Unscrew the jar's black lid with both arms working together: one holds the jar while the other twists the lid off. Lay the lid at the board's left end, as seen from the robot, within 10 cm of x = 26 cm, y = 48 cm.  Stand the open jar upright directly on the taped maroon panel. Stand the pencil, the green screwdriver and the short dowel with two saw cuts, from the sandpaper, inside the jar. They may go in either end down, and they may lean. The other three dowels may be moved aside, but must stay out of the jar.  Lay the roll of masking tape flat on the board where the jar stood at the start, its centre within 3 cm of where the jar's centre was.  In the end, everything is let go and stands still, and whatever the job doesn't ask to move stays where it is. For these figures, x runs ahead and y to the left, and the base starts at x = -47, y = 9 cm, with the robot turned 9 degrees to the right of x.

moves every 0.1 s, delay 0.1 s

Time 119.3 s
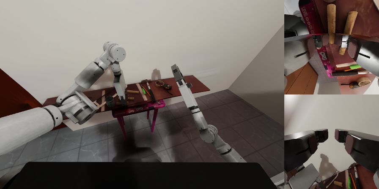C545 R556576392472455585555564553032e640644238 L466653380507600500497500600019e414583324 E500545

hold
hold
hold
hold
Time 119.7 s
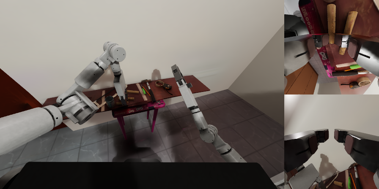C545 R556576392472455585555564553030e640644238 L466653380507600500497500600019e414583324 E500545

hold
hold
L500494500
L500488500
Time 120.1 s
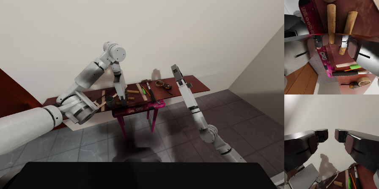C545 R556576392472455585555564553033e640644238 L466652380507600500497500600019e414583324 E500545

L500485501
L500485501
L500485501
L500485500
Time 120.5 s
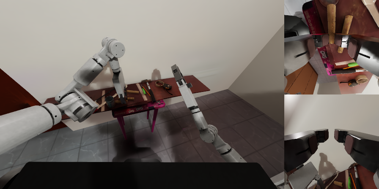C545 R556576392472455585555564553032e640644238 L465647381507600500496500600019e415579325 E500545

L500489500
L500490500
L500487500
L500485501e497487503
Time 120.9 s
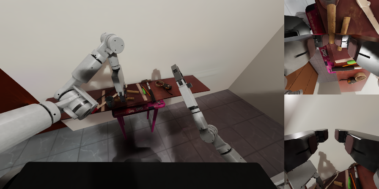C545 R556576392472455585555564553034e640644238 L465642380507600500496500600019e415576325 E500545

L501485501e497487503
L499489501
L500489500
L500487500
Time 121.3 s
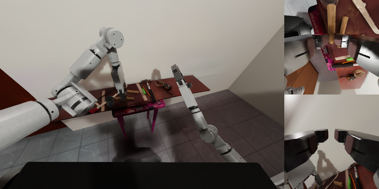C545 R556576392472455585555564553032e640644238 L466637380507600500497500600019e415571326 E500545

L500485501
L500485501
L500490500
L500496500
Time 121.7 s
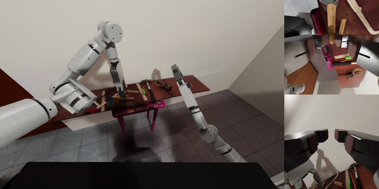C545 R556576392472455585555564553034e640644238 L465632381507600500496500600019e416567326 E500545

hold
hold
hold
hold
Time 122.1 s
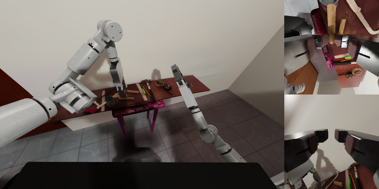C545 R556576392472455585555564553032e640644238 L465631381507600500496500600019e416566326 E500545

hold
hold
hold
hold
